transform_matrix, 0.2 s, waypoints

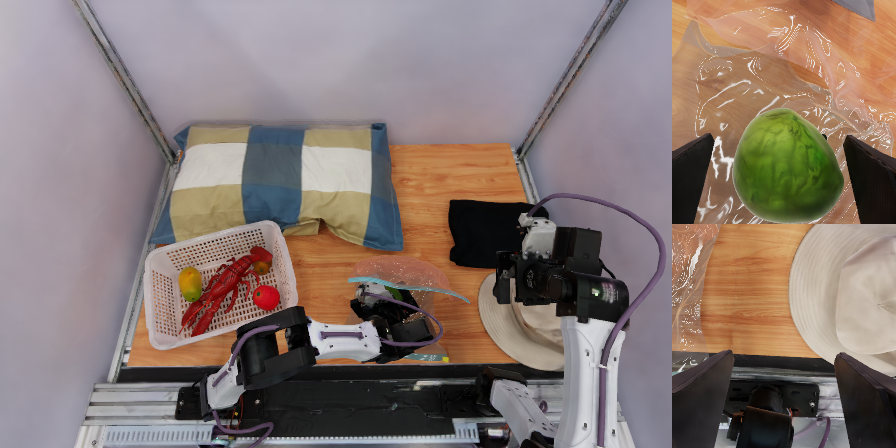R 189 -331 237, 52 2 -86, 5 -100 0, 74. L 244 -93 49, 92 3 -40, 21 -88 43, 91. Camera -87 32 985, 50 0 -87, -1 -100 -1
right matrix: 0.854 0.049 0.518 0.189 0.042 -0.999 0.024 -0.331 0.519 0.001 -0.855 0.237; gripper: 0.074
left matrix: 0.338 0.210 0.917 0.244 0.476 -0.879 0.026 -0.093 0.812 0.428 -0.397 0.049; gripper: 0.091

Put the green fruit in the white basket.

right matrix: 0.856 0.046 0.514 0.189 0.041 -0.999 0.021 -0.330 0.515 0.003 -0.857 0.238; gripper: 0.075
left matrix: 0.338 0.248 0.908 0.248 0.437 -0.896 0.082 -0.079 0.833 0.369 -0.412 0.037
